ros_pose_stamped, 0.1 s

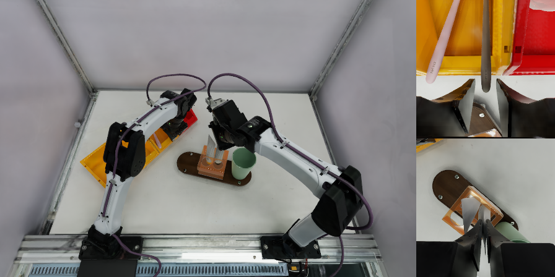R 319 -61 184, 56 27 -78, 44 -90 0, 8. L 434 121 60, 26 32 -91, 75 -66 -1, 32. Camera -115 3 862, 55 -3 -83, -1 -100 3
right_pose: {position: {x: 0.3193, y: -0.0606, z: 0.1839}, orientation: {x: -0.920, y: -0.214, z: -0.320, w: 0.074}}
right_gripper: {position: 0.0081}
left_pose: {position: {x: 0.4340, y: 0.1206, z: 0.0597}, orientation: {x: -0.892, y: -0.400, z: -0.189, w: 0.093}}
left_gripper: {position: 0.0323}

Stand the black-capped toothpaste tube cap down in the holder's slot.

right_pose: {position: {x: 0.3186, y: -0.0615, z: 0.1765}, orientation: {x: -0.920, y: -0.215, z: -0.320, w: 0.073}}
right_gripper: {position: 0.0001}
left_gripper: {position: 0.0316}
